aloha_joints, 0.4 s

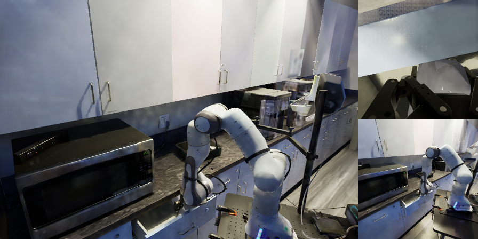R joints -12 43 -2 -145 10 200 22, 427 -140 59, 19 -11 -98, 71 70 6, 73. Camera 111 872 999, 30 -90 -32, -95 -32 0
[-0.213, 0.743, -0.034, -2.527, 0.168, 3.486, 0.381, 0.83]

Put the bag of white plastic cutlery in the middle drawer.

[-0.185, 0.746, -0.064, -2.542, 0.156, 3.512, 0.354, 1.00]
